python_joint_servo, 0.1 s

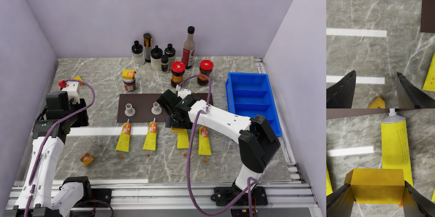R joints 46 98 75 -50 22 49, 273 -68 101, 46 -5 -89, -10 -99 0, 51. L joints 3 54 51 -41 1 0, 265 318 188, 73 2 -69, 4 -100 1, 48. Camera -181 1 957, 53 -1 -85, -1 -100 0
right.servo_j([0.801, 1.719, 1.310, -0.866, 0.380, 0.857])
right.gripper.move(0.051)
left.servo_j([0.059, 0.939, 0.894, -0.718, 0.011, 0.006])
left.gripper.move(0.048)

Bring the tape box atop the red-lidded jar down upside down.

right.servo_j([0.918, 1.765, 1.331, -1.045, 0.136, 0.989])
right.gripper.move(0.010)
